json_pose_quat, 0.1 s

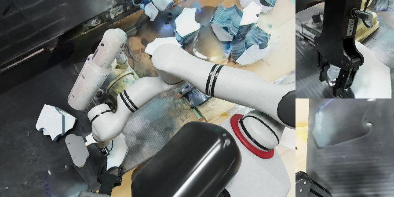R 266 145 67, -1 33 -94, 95 -29 -11, 34. L 183 161 64, 40 -60 -69, -84 -54 -3, 44. Camera 149 5 893, 14 -15 -98, -73 -69 0
{"right": {"position": [0.266, 0.145, 0.067], "rotation": [0.136, -0.798, -0.579, -0.095], "gripper": 0.034}, "left": {"position": [0.183, 0.161, 0.064], "rotation": [0.178, 0.804, -0.446, 0.350], "gripper": 0.044}}

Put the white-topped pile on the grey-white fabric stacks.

{"right": {"position": [0.265, 0.146, 0.069], "rotation": [0.137, -0.798, -0.579, -0.095], "gripper": 0.035}, "left": {"gripper": 0.000}}
